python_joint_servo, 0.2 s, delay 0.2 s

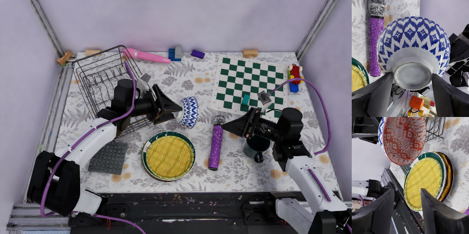R joints 3 57 29 13 -56 44, 248 -137 217, 50 85 -14, 43 -38 -82, 37. L joints -22 82 53 1 40 -63, 304 38 216, 39 -85 -35, 0 -38 92, 51. Camera -161 46 979, 50 -1 -87, -1 -100 1
right.servo_j([0.045, 0.988, 0.501, 0.232, -0.973, 0.773])
right.gripper.move(0.037)
left.servo_j([-0.390, 1.427, 0.934, 0.016, 0.700, -1.095])
left.gripper.move(0.051)

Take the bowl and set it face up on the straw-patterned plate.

right.servo_j([0.068, 1.019, 0.449, 0.663, -1.042, 1.051])
right.gripper.move(0.038)
left.servo_j([-0.439, 1.468, 0.805, 0.495, 0.773, -1.356])
left.gripper.move(0.009)
